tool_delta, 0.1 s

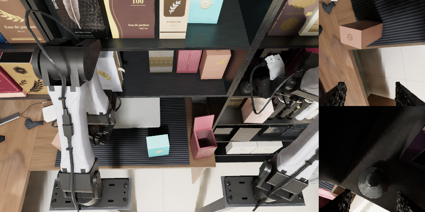R 351 698 464, -28 73 62, 92 2 39, 49. L -256 824 314, -49 86 10, 83 50 -24, 53. Camera 1132, 0 89 47, 100 0 0

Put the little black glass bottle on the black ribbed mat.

R502502502500500500499 L496488502502500497500
